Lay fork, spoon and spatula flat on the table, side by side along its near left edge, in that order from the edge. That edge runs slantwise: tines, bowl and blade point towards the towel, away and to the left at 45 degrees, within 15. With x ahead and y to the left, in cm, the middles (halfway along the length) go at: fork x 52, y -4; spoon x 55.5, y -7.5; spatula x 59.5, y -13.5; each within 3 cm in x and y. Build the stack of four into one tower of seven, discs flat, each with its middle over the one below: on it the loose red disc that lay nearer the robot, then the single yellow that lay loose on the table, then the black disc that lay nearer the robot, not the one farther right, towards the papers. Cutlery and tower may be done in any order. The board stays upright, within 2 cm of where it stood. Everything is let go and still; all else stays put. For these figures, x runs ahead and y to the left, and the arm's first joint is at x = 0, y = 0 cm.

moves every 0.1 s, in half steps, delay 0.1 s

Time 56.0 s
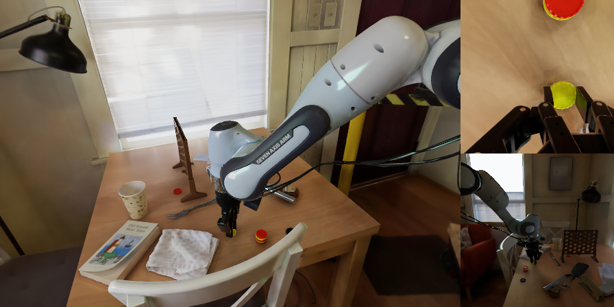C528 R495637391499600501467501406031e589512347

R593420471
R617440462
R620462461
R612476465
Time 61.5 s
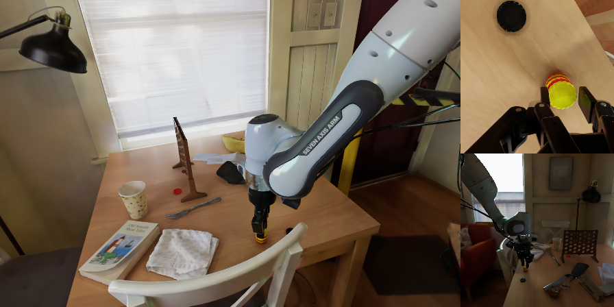C528 R518633384499600501467501406041e601495343

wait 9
R500492500
R500484500
R506470500
R512458502
R536462505501504498500
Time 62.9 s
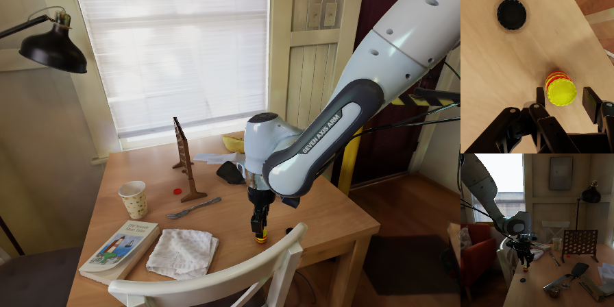C528 R518632384499600501467501406046e602495343

R560470511499508497500
R594482515499512497500
R618488519499516497500
R620490518500516500500
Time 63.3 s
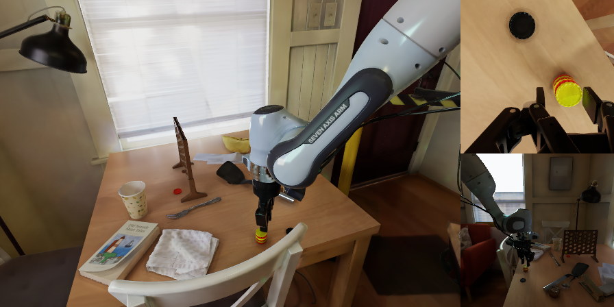C528 R523629387500600500464500407046e605491343

R610490517501516503500
R588496507501512503500
R568506503503508503500
R543512497503504503500
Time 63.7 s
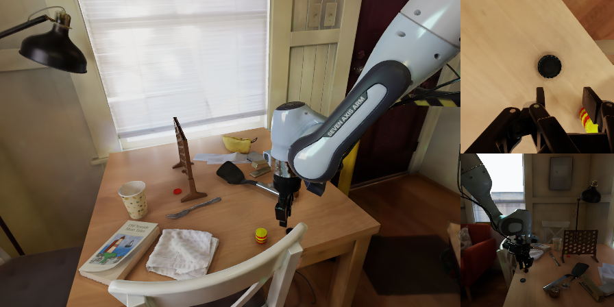C528 R537629390501600500456500410046e611487343

R527516496
R514510494
R509506497
R506502500
